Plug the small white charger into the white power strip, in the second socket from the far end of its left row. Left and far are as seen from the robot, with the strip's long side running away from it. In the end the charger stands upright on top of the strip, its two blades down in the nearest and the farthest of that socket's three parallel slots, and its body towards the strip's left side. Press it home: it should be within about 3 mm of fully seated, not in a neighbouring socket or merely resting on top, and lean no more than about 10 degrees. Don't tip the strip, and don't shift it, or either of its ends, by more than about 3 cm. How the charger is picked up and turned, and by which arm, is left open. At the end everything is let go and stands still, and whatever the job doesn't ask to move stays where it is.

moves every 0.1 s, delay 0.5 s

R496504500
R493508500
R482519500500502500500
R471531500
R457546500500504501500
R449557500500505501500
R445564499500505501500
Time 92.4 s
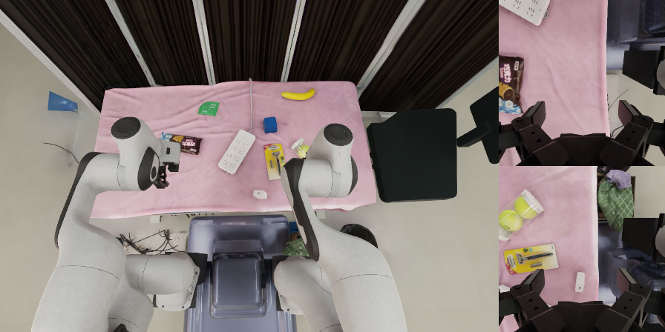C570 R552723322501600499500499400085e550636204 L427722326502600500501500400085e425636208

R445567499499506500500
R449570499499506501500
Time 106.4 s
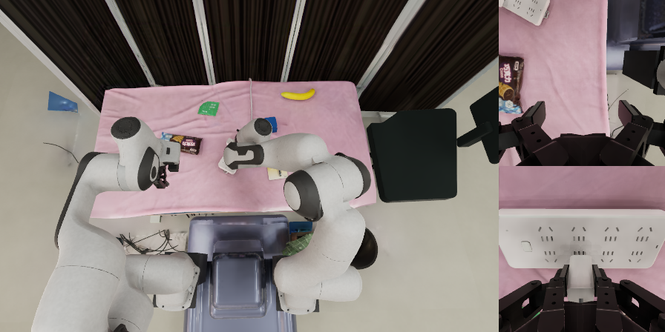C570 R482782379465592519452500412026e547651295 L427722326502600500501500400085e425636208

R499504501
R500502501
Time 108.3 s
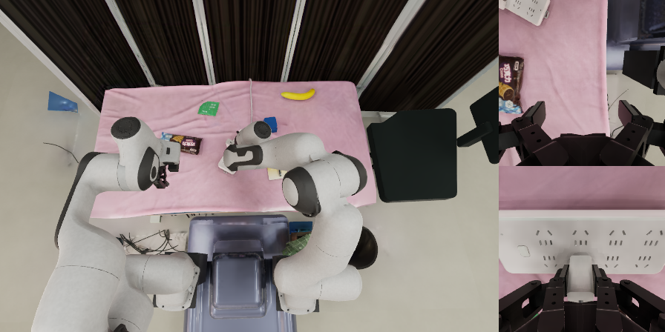C570 R482785381465591521451502413026e546654298 L427722326502600500501500400085e425636208

R505534488497499500490
R505534488497499500490
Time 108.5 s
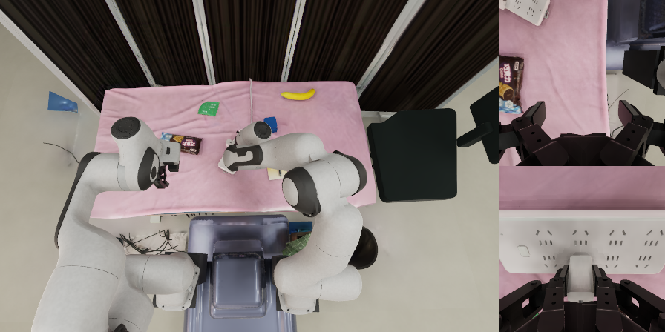C570 R482785381465591522451502413026e546654298 L427722326502600500501500400085e425636208

R504524490496499500490
R503514493496499500490
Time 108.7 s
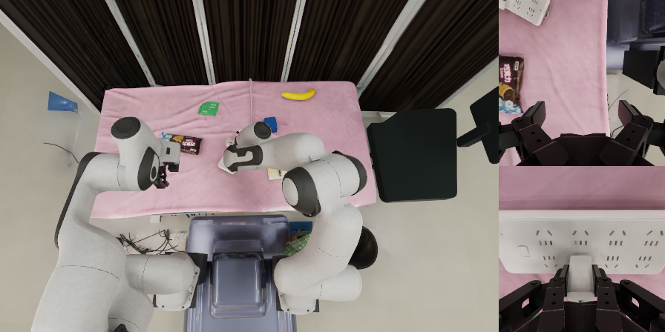C570 R482785381465591522451502413026e546654298 L427722326502600500501500400085e425636208

R502508496496499500490
R502502498496499500490
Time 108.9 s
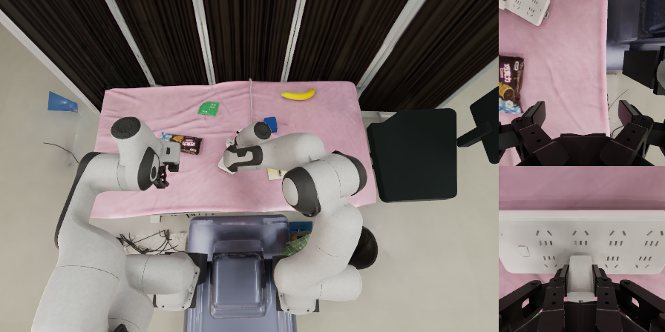C570 R482785380465591522451502413026e546654298 L427722326502600500501500400085e425636208

R502502498496499500490
R502502498496499500490
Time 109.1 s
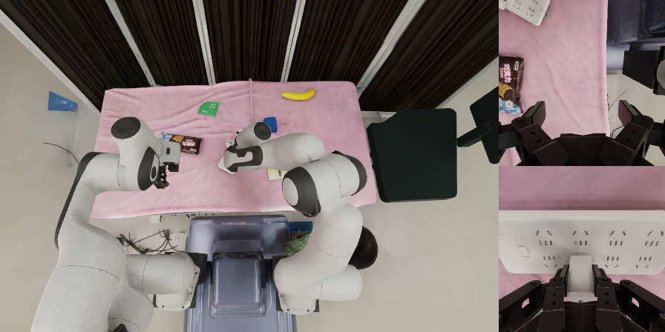C570 R482786380465591522451502413026e546654298 L427722326502600500501500400085e425636208

R502502498497499500490
R502502498
R502502498
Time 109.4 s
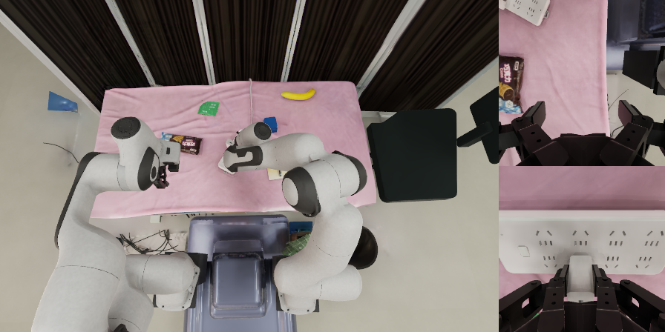C570 R482786381465591522451502413026e546654298 L427722326502600500501500400085e425636208

R502502498
R502502498
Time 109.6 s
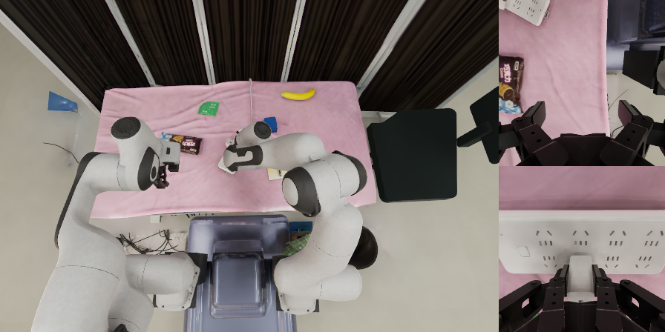C570 R482785381465591522451502413026e546654298 L427722326502600500501500400085e425636208

R502502498
R502502498
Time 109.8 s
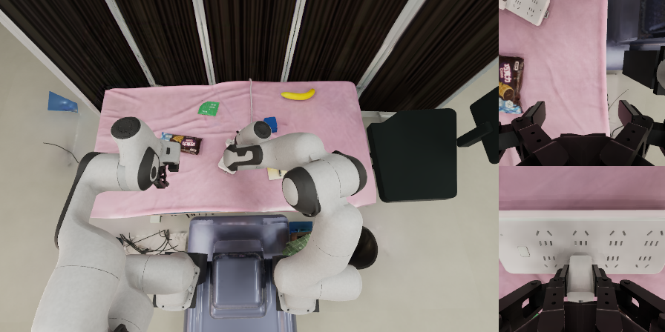C570 R482785381465591521451502413026e546654298 L427722326502600500501500400085e425636208

R502502498
R502502498
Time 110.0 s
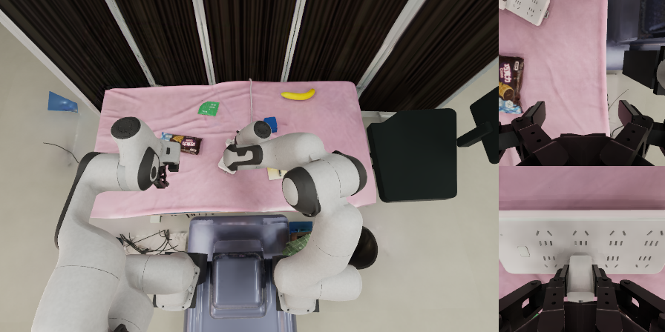C570 R482785381465591521451501413026e546654298 L427722326502600500501500400085e425636208

R502502497
R502502497
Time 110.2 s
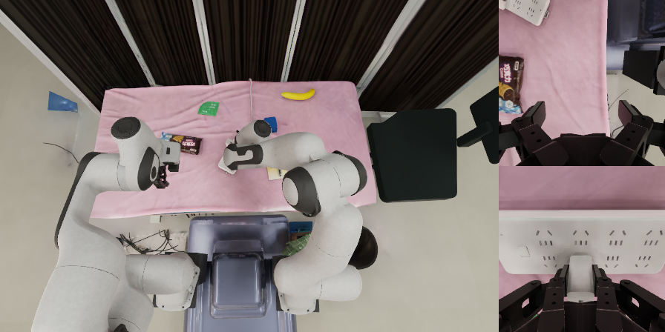C570 R482785381465591520452501412026e546654298 L427722326502600500501500400085e425636208

R502504496503500505490
R502506495506500509490
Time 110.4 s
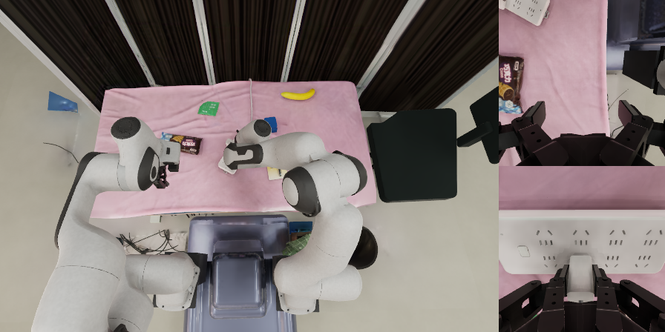C570 R482785381465592520452500412026e546654298 L427722326502600500501500400085e425636208

R503511494506501508490
R502516493504501506490
R501518493503502503490
R500519493
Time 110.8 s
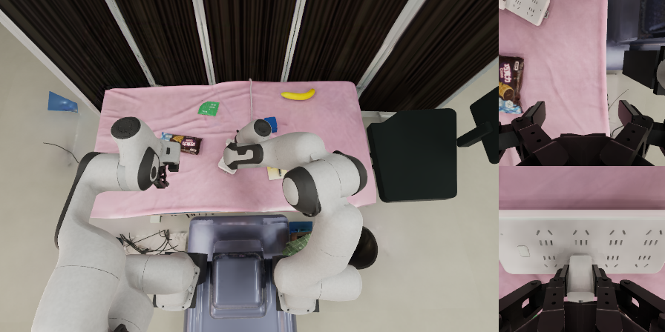C570 R482785381464591519452500412026e547654298 L427722326502600500501500400085e425636208

R501522492
R501525491
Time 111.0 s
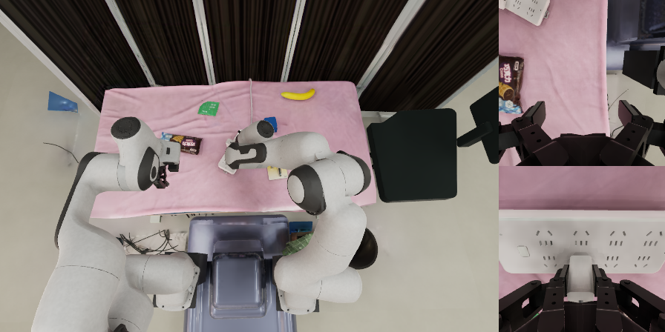C570 R482785380461590521453500412026e550655299 L427722326502600500501500400085e425636208

R501529491
R501532490
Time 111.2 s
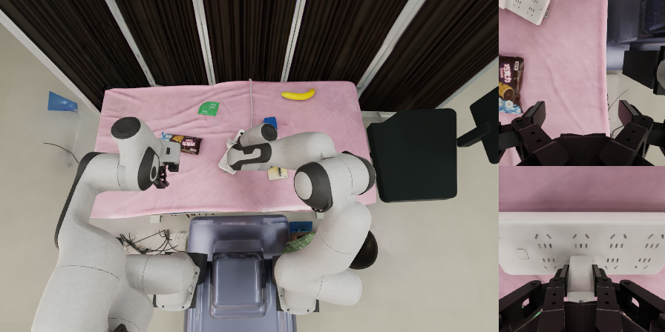C570 R482786380458588522453500412026e554656300 L427722326502600500501500400085e425636208

R502535489
R502538488
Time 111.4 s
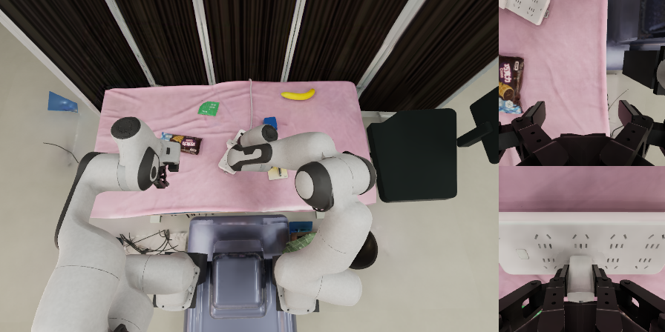C570 R483786380458587523453500412026e554657301 L427722326502600500501500400085e425636208

R502541487
R502544486
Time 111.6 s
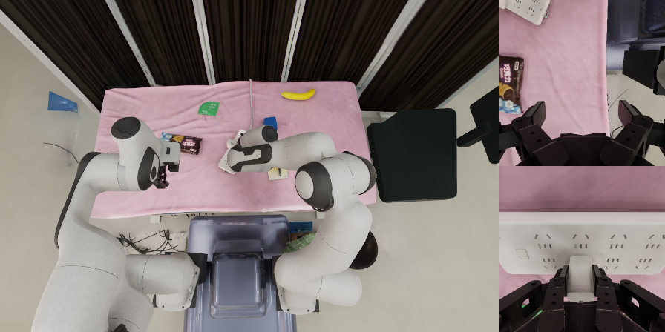C570 R482786380458587524452501412026e554657301 L427722326502600500501500400085e425636208

R502544486
R502544486
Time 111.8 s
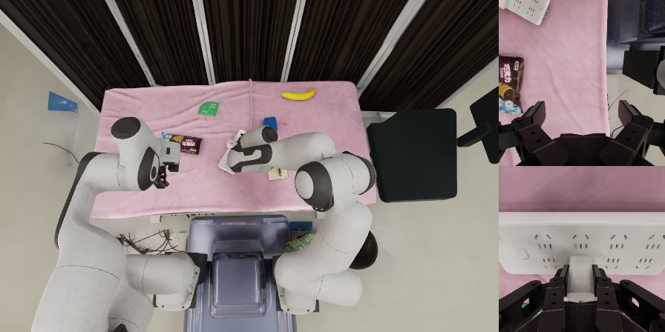C570 R482786380457587525452502412026e554657301 L427722326502600500501500400085e425636208

R502532490
R501519493497499500490
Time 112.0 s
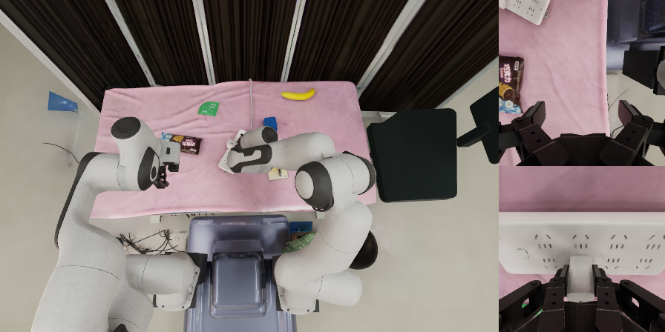C570 R482786380457587525452502412026e554657301 L427722326502600500501500400085e425636208

R500509496497499500490
R499500500497499500490
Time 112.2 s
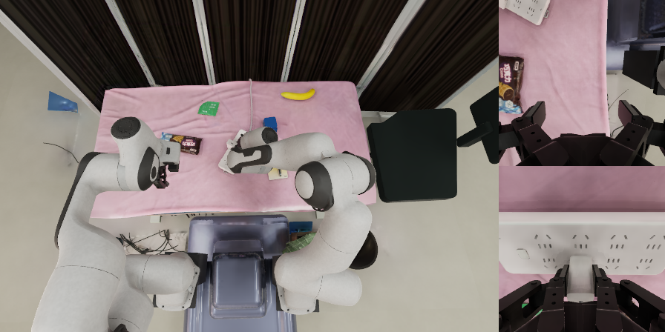C570 R482786380457587526451502413026e554657301 L427722326502600500501500400085e425636208

hold
hold
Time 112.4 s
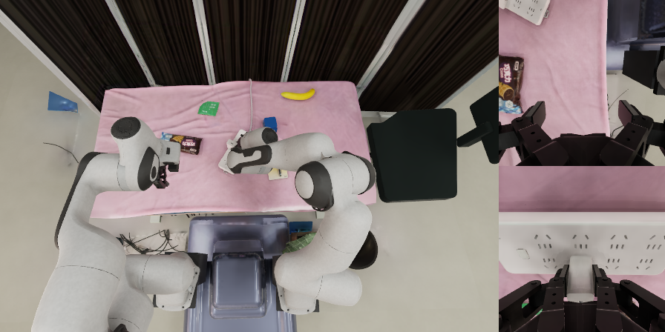C570 R482786380457587526451503413026e554657301 L427722326502600500501500400085e425636208

hold
hold
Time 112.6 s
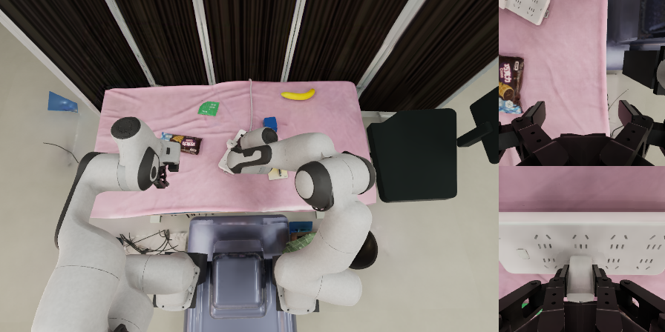C570 R482786380457587526451503413026e554657301 L427722326502600500501500400085e425636208

hold
R499500499500500500540
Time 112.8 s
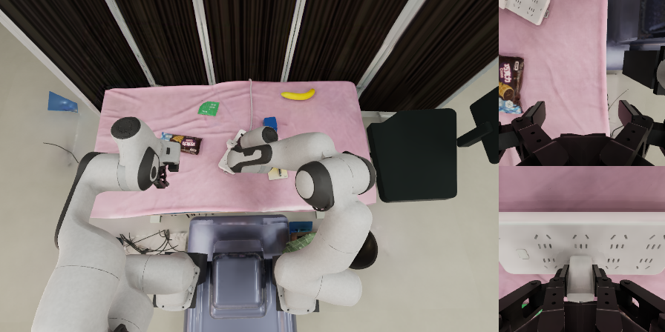C570 R482786380457587525452501412026e554657301 L427722326502600500501500400085e425636208

R499500499500501500540
R499500499500501500540
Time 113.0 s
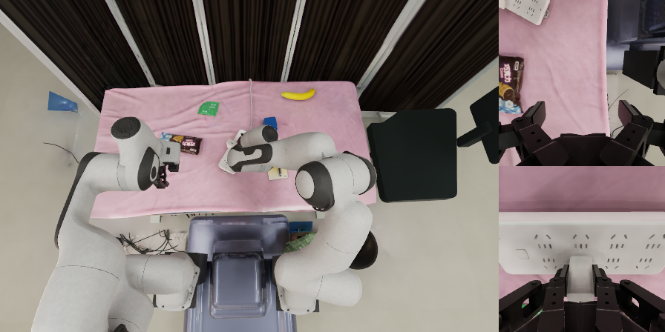C570 R482786380457587524452501412026e555657301 L427722326502600500501500400085e425636208

R499498500500501499540
R499496501501500499540
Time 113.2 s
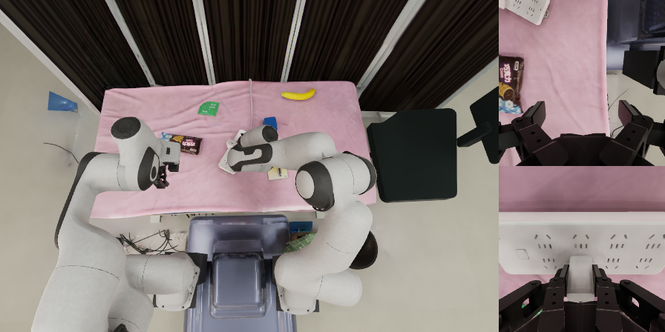C570 R482786380457587524452501412026e555657301 L427722326502600500501500400085e425636208

R499495501501500499534
R501490500501500499526
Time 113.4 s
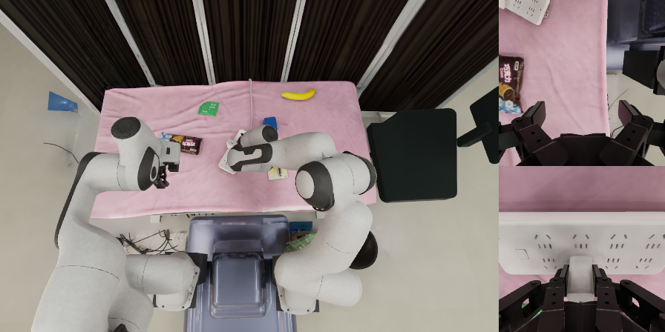C570 R482786380457587524452500412030e555657301 L427722326502600500501500400085e425636208

R504485499501500499518
R511472494500501499509
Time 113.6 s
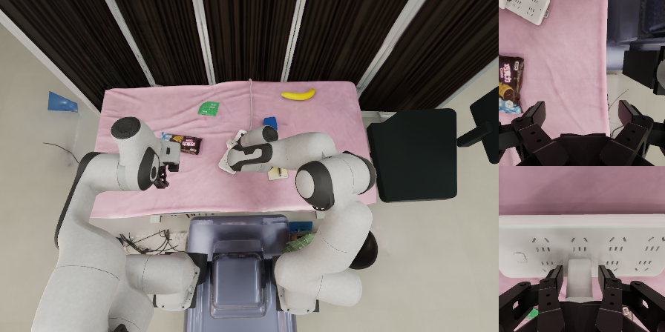C570 R483787380457587523452500412047e555657301 L427722326502600500501500400085e425636208

R517462489
R521456484
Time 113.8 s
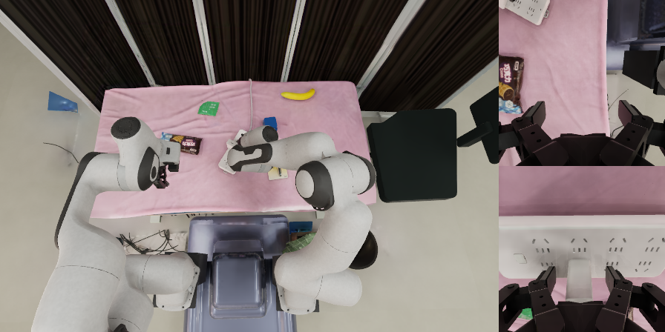C570 R483787380457587523452500412063e555657301 L427722326502600500501500400085e425636208

R525456480
R522466480
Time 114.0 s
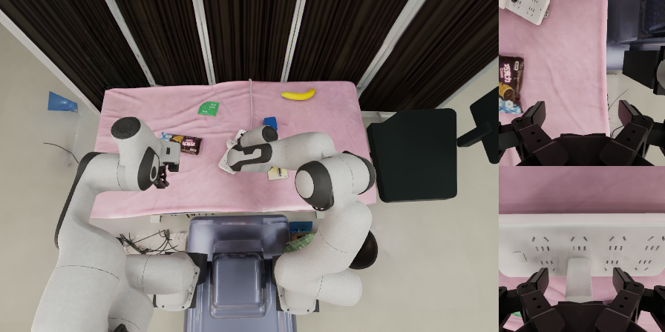C570 R482787380457587524452500412080e554657301 L427722326502600500501500400085e425636208

R518476481
R512488484
